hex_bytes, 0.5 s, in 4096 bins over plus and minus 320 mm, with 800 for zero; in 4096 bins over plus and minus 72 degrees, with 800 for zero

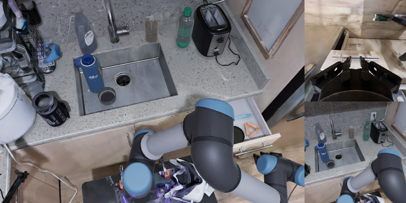R 526 1151 340, -14 84 53, -96 2 -28, 30. Camera 1251, 0 87 49, 100 0 0

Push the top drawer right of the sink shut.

7FE8037F77FD8087FCA79
